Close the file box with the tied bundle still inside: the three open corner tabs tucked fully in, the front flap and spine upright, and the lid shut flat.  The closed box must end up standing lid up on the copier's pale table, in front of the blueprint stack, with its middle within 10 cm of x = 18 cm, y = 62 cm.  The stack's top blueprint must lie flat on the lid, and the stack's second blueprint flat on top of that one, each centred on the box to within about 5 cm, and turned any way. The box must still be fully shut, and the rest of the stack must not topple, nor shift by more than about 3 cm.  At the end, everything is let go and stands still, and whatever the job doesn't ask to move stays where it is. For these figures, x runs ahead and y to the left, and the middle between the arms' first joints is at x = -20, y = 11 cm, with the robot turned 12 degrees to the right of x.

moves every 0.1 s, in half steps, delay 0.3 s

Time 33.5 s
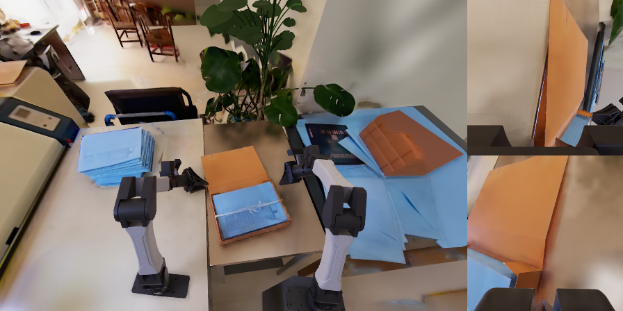C552 R559708370437573527575550543000 L469713370575551542546414524030

L506494501
L504494501
L502496500
L502496500
L502496500
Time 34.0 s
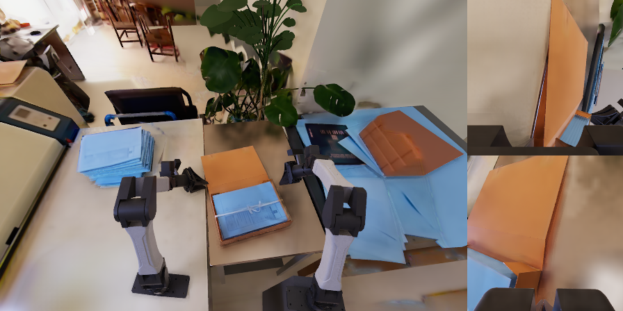C552 R559708370437573527575550543000 L469713370575551542544414526030

hold
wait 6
R503498496503492496507 L511498498
R508500491508482493507 L521498498502498500500
R518498483510476490508 L527498496
R524498474510472490506 L529498496500494500500
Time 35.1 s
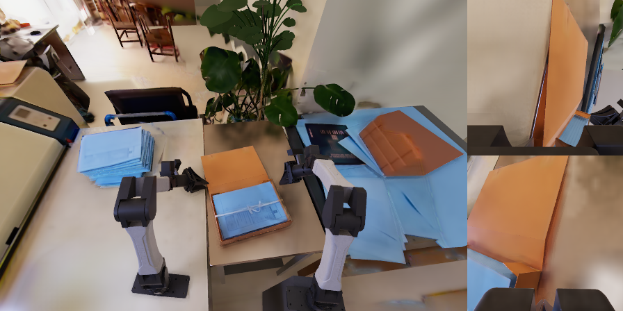C552 R559708370437573527575550543002 L470713370575551542544414526030

R527496467509468488509 L516492501504494501500
R533494462511468488505 L507486508508496500500
R535490460511468488509 L498480508513498499500
R535488458511468488505 L496474509517500497500
R532484456511468488509 L496464507529508500500
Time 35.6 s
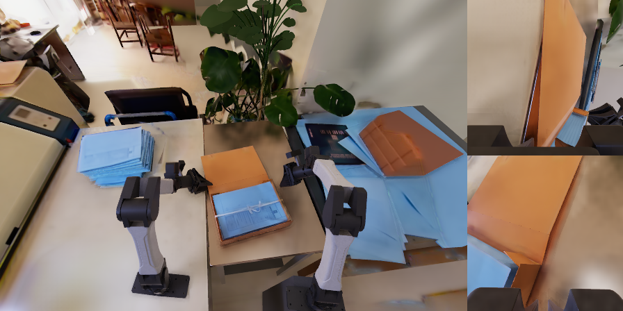C552 R562710368436574522569542558016 L475713369577549541542413525029

R530480453513468488505 L498456508538516502500
R530478453513468488509 L498446508548522504500
R532476454515468489505 L499438506558526506500
R532478454515466489509 L499428506562528505500
R530480453513466488505 L501422504567528504500
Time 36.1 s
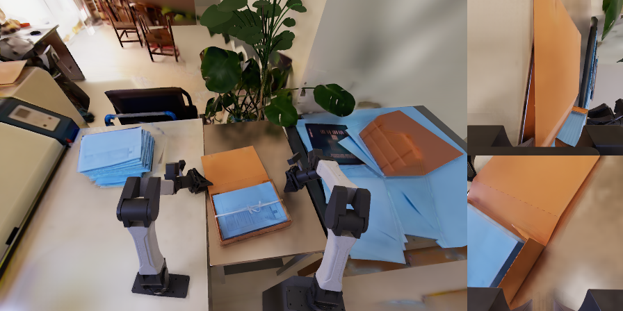C552 R566710362436576516559535573028 L475712369579546542543411515029

R528482453513466488509 L504420503568528508500
R526482452513466488505 L504420501569528510500
R527480450513466488509 L502420498567528512495
R528480453514466491505 L504426493567528514495
R526480454514466491509 L507430485564528516500
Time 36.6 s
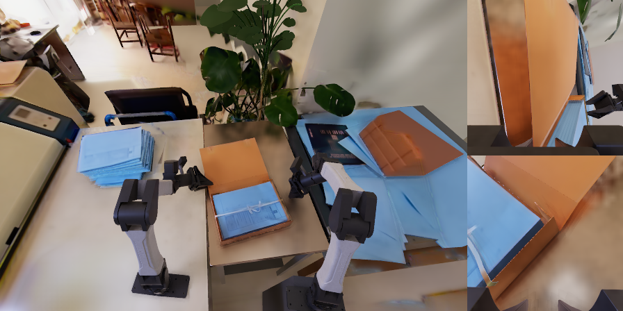C552 R570710355438577510546526585043 L476705368583538541547413485030

R526480452514466491500 L511434478560528517500
R524482452514466491508 L512442470556528518500
R522480452514466491505 L512448464551526519500
R522482454512466490509 L509456457549526520500
R522482454512466490505 L507462455547524520500
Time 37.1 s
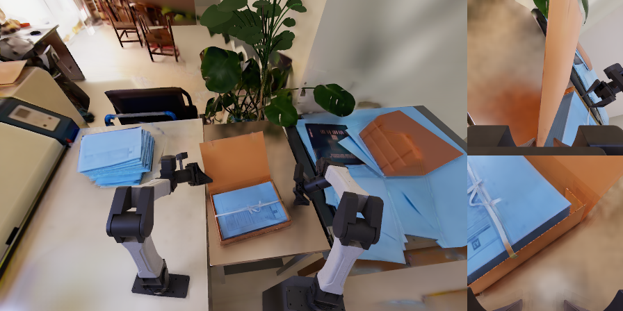C552 R574709349439579506530516594055 L477695367586531541550430449025

R519482457512466490509 L508466451547524520500
R517482459512466492505 L509470449547524520500
R513482466514466493509 L508478451546524522500
R512484470514466493500 L505482456546524522500
R509486475509474494500 L503490458545522522500
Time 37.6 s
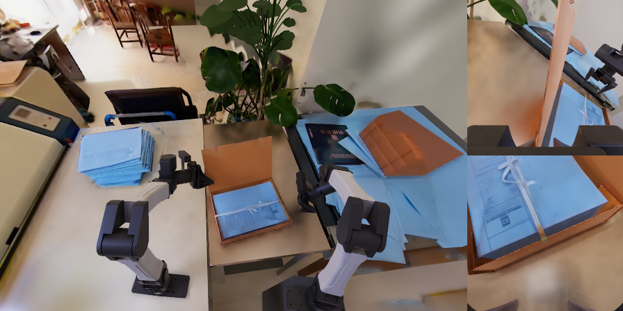C552 R577709342442581501512507599070 L479687360588529538547454425025

R508486481505484495500 L503494458545522522500
R507484487501490496500 L503498456545522522500
R507484487500494498500 L503500458545522522500
R507484487 L500504461546522522500
R506484489 L499508465546520522500
